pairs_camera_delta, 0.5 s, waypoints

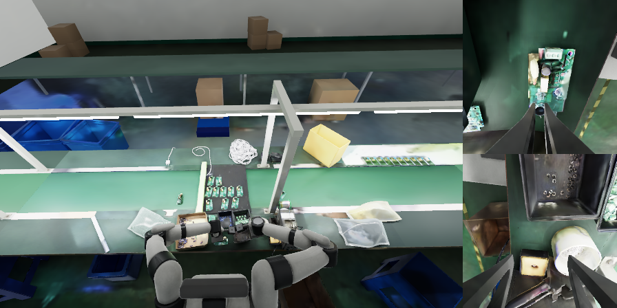R 145 456 1082, 11 69 71, -12 -70 70, 59. L -85 526 1145, 2 71 71, 14 70 -70, 9. Camera 1213, -1 -70 -71

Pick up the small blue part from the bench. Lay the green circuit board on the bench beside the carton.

R: position x=-2 y=+0 z=-2 rotation rx=-0.1 ry=-0.4 rz=+0.2 grip=+1 | L: position x=+1 y=+2 z=+2 rotation rx=+0.3 ry=+0.4 rz=+0.0 grip=-7
